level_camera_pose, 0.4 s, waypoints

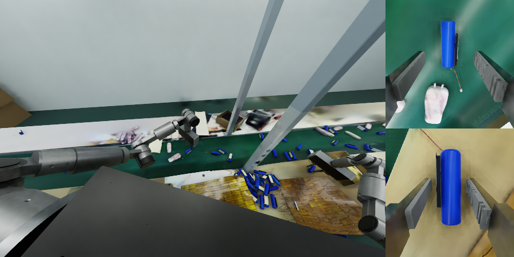R 794 699 308, 26 93 27, 53 10 -84, 34. L -29 667 462, 1 100 0, 68 -1 -73, 50. Base. Head 14 46. Camera 716, 0 72 70, 100 0 0
R698675327526593527553510416034 L493667366501600500568499427050 B500500500 E500500

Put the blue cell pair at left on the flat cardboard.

R693662324538585535558507419036 L493675366502600502569500428041 B500500501
